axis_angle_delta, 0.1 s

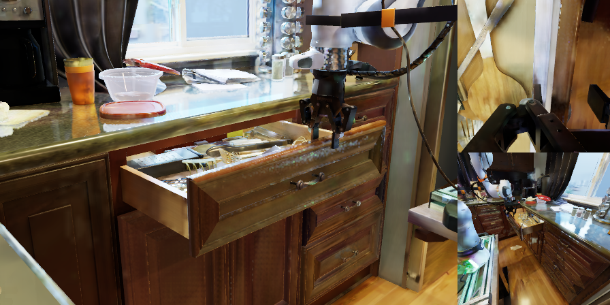R 392 -267 -46, 0 0 -100, -19 98 0, 52. Camera 1118 450 245, -52 -80 -30, -84 54 0

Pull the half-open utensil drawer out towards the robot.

position: 0.0 -0.3 -1.3; rotation: 0.16 0.11 -0.98 1.6; gripper: 1.3
